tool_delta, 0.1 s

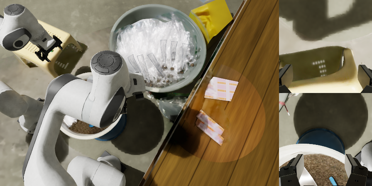R -71 656 184, 1 100 0, 16 0 -99, 55. L -484 830 507, -1 100 1, -60 0 -80, 85. Camera 1136, 0 95 32, 100 0 0

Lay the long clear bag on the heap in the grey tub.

R449483497500498471501
